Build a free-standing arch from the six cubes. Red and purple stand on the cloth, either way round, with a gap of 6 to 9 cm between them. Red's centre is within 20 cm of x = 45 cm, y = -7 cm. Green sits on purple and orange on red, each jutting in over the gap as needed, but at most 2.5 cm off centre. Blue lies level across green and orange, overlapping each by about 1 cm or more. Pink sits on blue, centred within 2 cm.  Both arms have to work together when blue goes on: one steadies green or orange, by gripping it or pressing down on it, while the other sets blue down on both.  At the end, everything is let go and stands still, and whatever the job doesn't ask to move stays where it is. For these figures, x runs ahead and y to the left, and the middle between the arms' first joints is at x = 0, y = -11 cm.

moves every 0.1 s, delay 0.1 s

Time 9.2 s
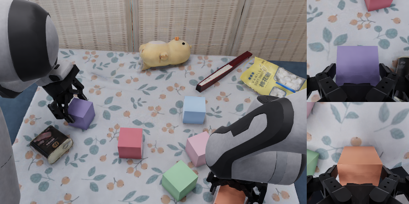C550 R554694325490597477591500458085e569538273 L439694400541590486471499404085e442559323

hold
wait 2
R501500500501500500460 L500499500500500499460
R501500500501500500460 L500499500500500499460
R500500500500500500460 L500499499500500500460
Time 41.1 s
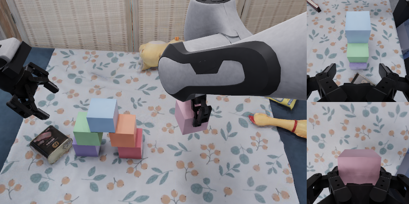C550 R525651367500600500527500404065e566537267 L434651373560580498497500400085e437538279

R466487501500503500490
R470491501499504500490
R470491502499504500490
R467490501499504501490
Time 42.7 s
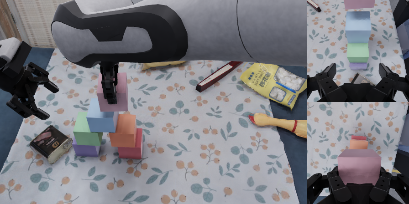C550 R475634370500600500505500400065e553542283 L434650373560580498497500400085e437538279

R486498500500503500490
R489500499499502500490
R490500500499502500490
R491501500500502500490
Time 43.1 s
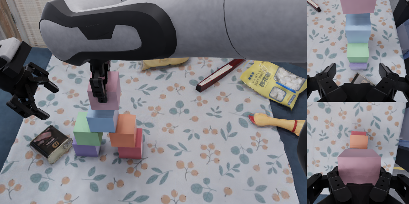C550 R470633370500600500500500400065e551543285 L434650373560580498497500400085e437538279

R491501499
R492503499500502500490
R492504500
R494506500
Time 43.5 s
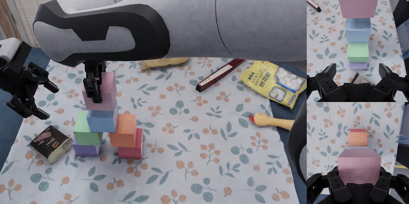C550 R468634370500600500497500400065e550544286 L434650373560580498497500400085e437538279

R495507500
R497504499
R498502499
R498500499
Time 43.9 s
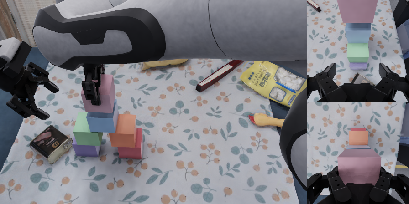C550 R467636370500600500497500400065e549544288 L434650373560580498497500400085e437538279

R498499499
R498499499
hold
hold
hold
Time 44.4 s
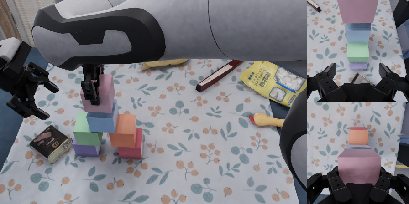C550 R466636370500600500497500400065e549544288 L434650373560580498497500400085e437538279

R500503499
R500506499499501500490
R499508500
R499508501
R499507501
R500507500
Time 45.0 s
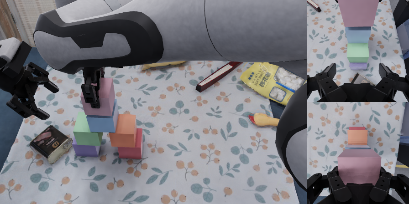C550 R466639370500600499496499400065e549545289 L434650373560580498497500400085e437538279

R500508501
R500508501
R500505502
hold
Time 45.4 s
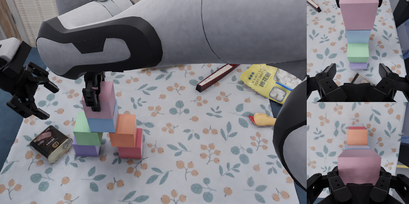C550 R466641370500600499496499400065e548545289 L434650373560580498497500400085e437538279

hold
hold
R500500501500500500520
R500500501500500500520
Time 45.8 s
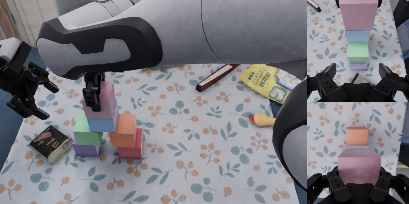C550 R466642370500600499496499400065e548545289 L434650373560580498497500400085e437538279

R499494500500500500520
R500488500500500500515
R500477499500500500506
R501471498
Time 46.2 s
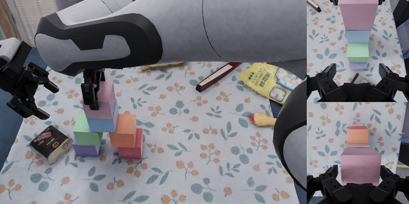C550 R466638370500600500496499400085e549545289 L434650373560580498497500400085e437538279

R501469498
R501471498
R500472498
R500471497
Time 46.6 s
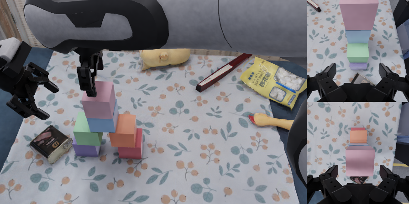C550 R466626370499600500496500400085e550543286 L434650373560580498497500400085e437538279

R501475497
R501481497
R501492498
R500498498
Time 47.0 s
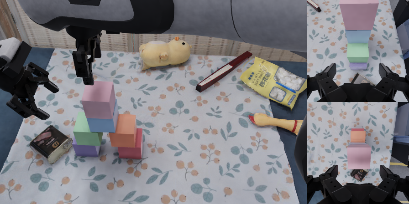C550 R466617370500600500496500400085e551543285 L434650373560580498497500400085e437538279

hold
hold
hold
hold
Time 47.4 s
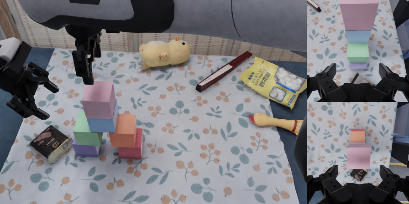C550 R466617370500600500496500400085e551543285 L434650373560580498497500400085e437538279

hold
hold
hold
hold
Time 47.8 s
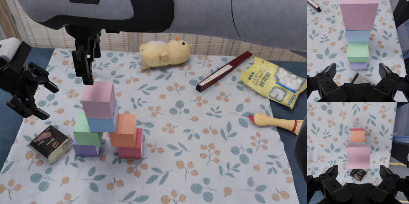C550 R466617370499600499496499400085e551543285 L434650373560580498497500400085e437538279

hold
hold
hold
hold
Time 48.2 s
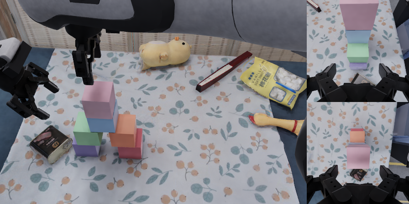C550 R466617369500600499496499400085e551543285 L434650373560580498497500400085e437538279

done
